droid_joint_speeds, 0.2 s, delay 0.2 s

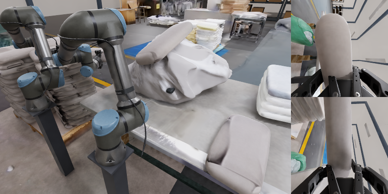R joints -17 -113 -100 -148 -46 91, 500 215 247, 86 51 0, 0 0 100, 56. L joints -22 -119 -96 -148 48 92, 413 531 227, 36 -93 6, -2 6 100, 50. Camera -343 -806 685, 68 49 -54, 58 -82 -1

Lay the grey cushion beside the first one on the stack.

[0.03, 0.03, -0.04, 0.01, 0.02, 0.00, 0.01, 0.00, 0.00, 0.00, 0.00, 0.00, 0.00, 0.89]
